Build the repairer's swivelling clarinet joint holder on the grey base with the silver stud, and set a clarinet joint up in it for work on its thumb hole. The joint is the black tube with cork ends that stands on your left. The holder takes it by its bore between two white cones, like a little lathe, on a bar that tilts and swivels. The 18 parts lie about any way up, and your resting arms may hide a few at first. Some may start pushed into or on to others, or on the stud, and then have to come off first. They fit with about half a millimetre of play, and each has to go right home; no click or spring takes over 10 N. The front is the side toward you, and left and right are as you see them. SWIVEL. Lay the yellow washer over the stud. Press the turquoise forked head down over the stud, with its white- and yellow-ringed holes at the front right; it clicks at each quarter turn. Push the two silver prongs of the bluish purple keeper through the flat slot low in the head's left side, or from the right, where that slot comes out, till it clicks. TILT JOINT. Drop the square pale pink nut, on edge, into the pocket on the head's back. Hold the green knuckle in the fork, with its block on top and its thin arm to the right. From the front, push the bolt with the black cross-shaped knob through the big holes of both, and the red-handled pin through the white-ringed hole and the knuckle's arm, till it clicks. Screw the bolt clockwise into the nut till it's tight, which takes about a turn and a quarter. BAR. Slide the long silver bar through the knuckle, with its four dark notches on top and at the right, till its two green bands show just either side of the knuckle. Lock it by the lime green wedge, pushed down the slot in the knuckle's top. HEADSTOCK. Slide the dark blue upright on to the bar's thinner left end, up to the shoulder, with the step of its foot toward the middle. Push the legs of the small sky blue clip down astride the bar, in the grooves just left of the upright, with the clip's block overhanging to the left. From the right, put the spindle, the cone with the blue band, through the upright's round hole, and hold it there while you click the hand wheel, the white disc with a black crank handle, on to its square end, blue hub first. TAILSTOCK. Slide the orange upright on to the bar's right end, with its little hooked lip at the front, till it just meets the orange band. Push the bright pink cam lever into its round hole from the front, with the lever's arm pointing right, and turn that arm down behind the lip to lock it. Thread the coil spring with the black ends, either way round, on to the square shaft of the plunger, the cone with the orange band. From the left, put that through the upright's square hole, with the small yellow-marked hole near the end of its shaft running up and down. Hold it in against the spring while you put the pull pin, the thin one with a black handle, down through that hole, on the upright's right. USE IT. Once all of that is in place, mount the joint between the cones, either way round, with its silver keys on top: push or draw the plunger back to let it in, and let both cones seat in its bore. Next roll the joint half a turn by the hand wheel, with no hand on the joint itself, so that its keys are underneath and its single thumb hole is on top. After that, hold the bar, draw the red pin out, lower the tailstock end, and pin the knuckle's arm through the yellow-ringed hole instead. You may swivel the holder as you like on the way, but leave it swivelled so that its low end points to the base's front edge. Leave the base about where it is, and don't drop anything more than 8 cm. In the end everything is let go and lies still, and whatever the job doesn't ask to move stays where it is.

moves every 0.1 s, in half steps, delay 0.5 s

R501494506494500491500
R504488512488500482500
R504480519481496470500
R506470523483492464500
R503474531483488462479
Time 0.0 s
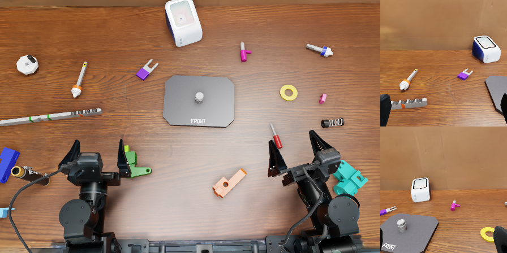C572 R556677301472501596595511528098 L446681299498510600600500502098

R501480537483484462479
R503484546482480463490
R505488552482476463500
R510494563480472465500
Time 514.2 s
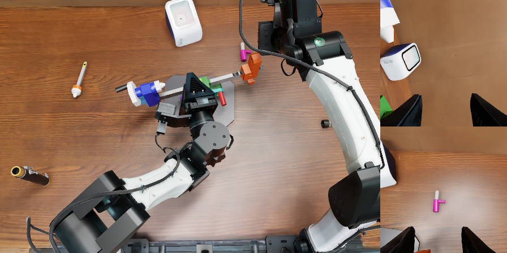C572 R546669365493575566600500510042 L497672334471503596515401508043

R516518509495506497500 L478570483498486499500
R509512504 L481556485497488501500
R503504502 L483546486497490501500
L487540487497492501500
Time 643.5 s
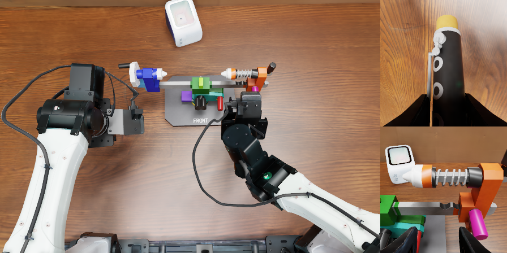C572 R529684327500535594600497501037 L449683310494596529507529405031

L592438543521532469490
L585440539520530470490
L588438538520532470490
L594436540523532470490
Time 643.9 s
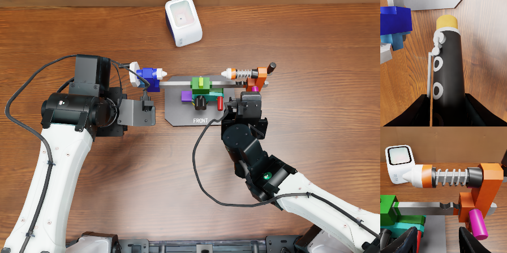C572 R529684327500535594600497501037 L459679316509592537501537407031

L588438538522530471490
L589444539519532472490
L591448548519532472490
L594452550519532472490
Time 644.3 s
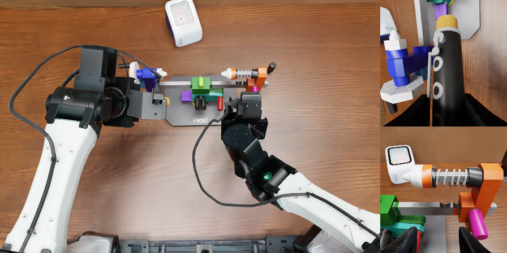C572 R529684327500535594600497501037 L469673321524587543494545411031

L582478554513526477490
L569494555510518482490
L558506554506514487490
L548500543505510489490
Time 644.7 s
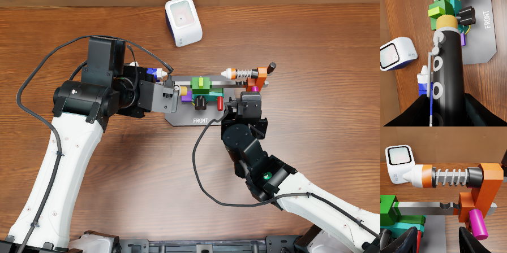C572 R529684327500535594600497501037 L479668327538580547489554417031

L541494535507510490490
L537490528507508490490
L535490524507508490490
L534492521507508490490
